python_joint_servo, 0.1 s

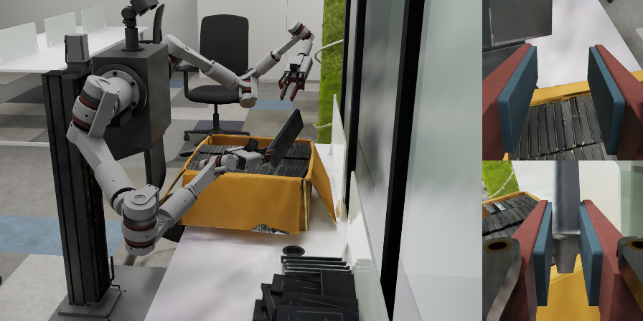R joints 155 -39 -158 -123 57 20 29, 432 -55 345, 47 87 -14, 86 -49 -15, 13. L joints -141 -60 113 -96 -108 100 49, 478 219 456, -23 -82 -52, -96 28 -1, 28. Camera 519 -1712 919, -10 93 -34, 99 10 0
right.servo_j([2.709, -0.685, -2.751, -2.151, 0.999, 0.344, 0.514])
right.gripper.move(0.013)
left.servo_j([-2.465, -1.039, 1.970, -1.683, -1.890, 1.738, 0.856])
left.gripper.move(0.028)

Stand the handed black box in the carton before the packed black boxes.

right.servo_j([2.874, -0.705, -2.848, -2.131, 1.184, 0.294, 0.318])
right.gripper.move(0.007)
left.servo_j([-2.496, -1.118, 1.964, -1.633, -1.923, 1.710, 0.875])
left.gripper.move(0.034)
